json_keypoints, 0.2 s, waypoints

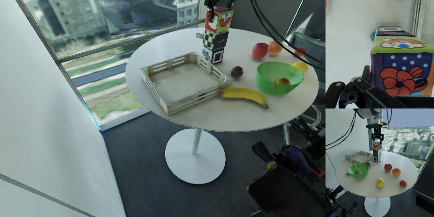R 732 -2 215, 0 0 -100, 0 100 0, 88. Camera 162 535 449, 63 -26 -73, -45 -89 -7
{"arm": {"points": [732.1, -2.3, 334.9, 732.1, -56.1, 214.8, 731.9, 52.1, 215.0]}}

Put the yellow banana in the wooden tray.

{"arm": {"points": [729.5, -2.1, 362.0, 729.7, -55.9, 241.9, 728.9, 52.2, 242.1]}}
